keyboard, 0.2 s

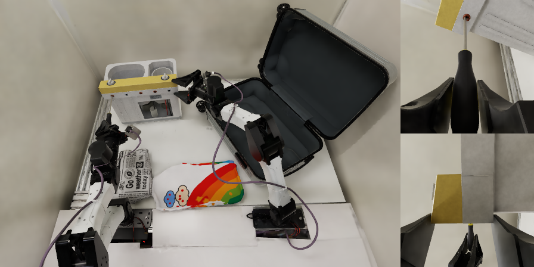R -120 698 676, -82 3 58, 2 100 -3, 70. L -385 715 491, -9 1 100, 44 90 3, 27. Camera 949, -2 85 53, 100 2 0

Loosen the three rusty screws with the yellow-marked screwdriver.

R> x41 L> w1 x27
